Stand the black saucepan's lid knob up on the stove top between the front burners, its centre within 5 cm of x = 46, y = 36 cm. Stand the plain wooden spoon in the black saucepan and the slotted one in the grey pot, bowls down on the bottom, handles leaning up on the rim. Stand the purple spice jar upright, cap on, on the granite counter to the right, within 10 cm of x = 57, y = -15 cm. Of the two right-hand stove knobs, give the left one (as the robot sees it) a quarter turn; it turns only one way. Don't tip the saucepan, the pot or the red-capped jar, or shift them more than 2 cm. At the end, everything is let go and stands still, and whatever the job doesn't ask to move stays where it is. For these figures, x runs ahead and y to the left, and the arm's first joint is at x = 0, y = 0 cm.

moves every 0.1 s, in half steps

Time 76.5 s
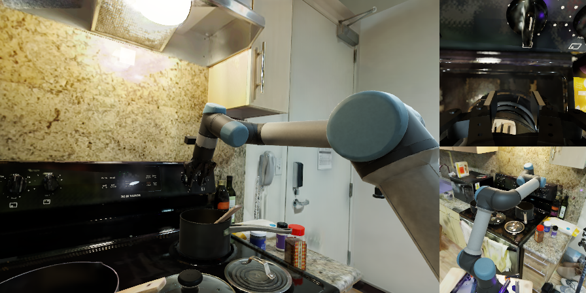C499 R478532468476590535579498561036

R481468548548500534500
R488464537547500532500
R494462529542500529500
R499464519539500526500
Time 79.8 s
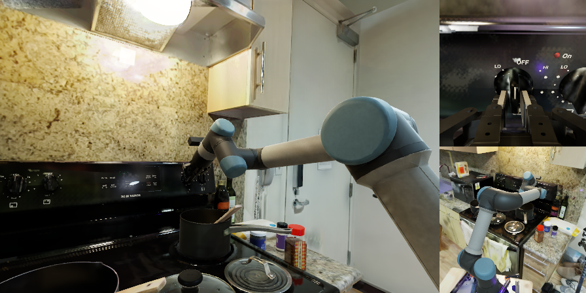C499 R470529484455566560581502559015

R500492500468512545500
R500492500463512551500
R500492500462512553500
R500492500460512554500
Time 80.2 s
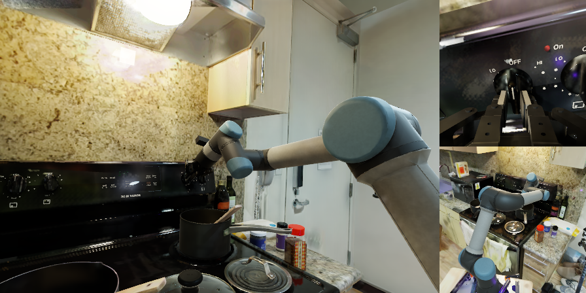C499 R470529484444564553581526553015

R500492500460514556500
R500492500460514556500
R500490500460514556500
R500490500460512556500
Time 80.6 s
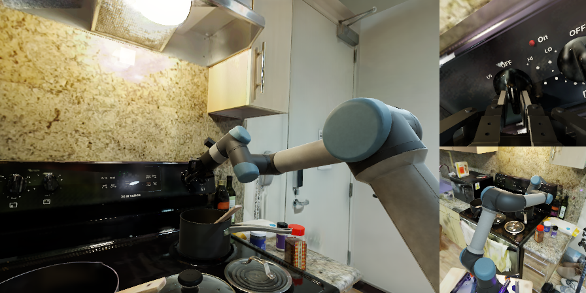C499 R470528484433558546574553542015

R500492500460512554500
R500494500460512554500
R500498500460512554500
R500500500460512554500
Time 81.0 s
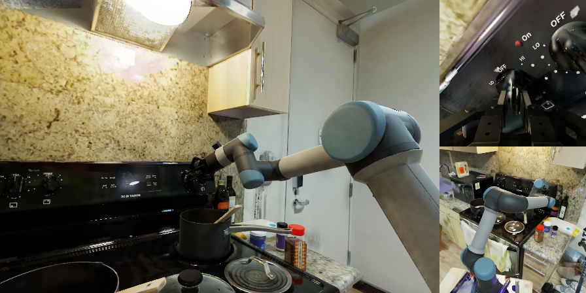C499 R470527484423549541561574527015

R500500500460512554500
R498500501460512554500
R498500501460512556500
R498500501460512556500
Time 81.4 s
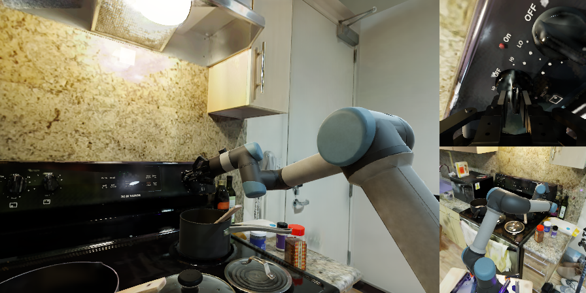C499 R470527484415537538544589510015

R498500501460512556500
R500500500460512556500
R499500498460512556500
R499500498471508542500
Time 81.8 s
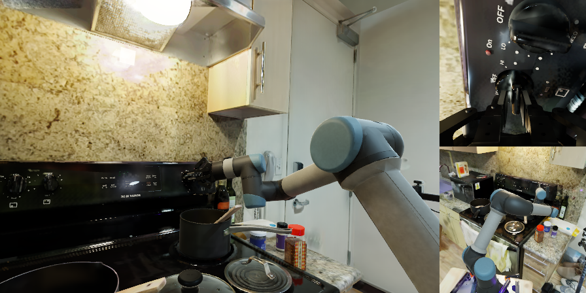C499 R471527484410523538522597493015

R498500499480506529500
R497500497488502516500
R498500499494500508500
R498500499
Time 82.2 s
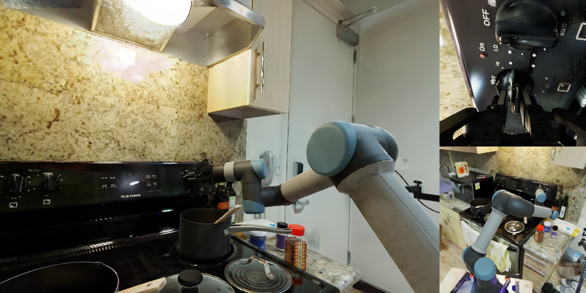C499 R471527484409517538513598486015

hold
hold
hold
hold
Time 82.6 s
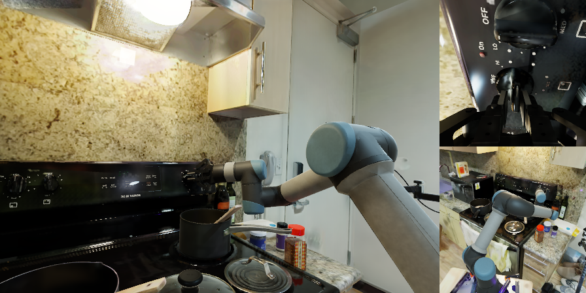C499 R471527484409517538512598485015

hold
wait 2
R500500500500502500530
R500500500500502500530
R500500500500502500530
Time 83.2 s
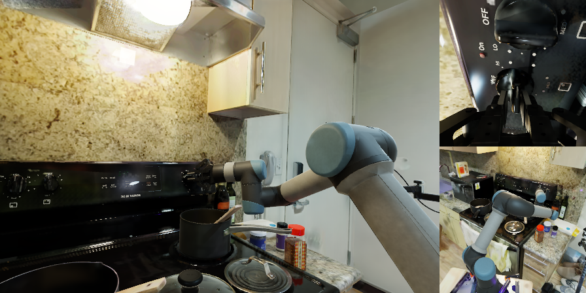C499 R470527484409517538512598486021

R500500500500500500530
R499500498500500500518
hold
hold
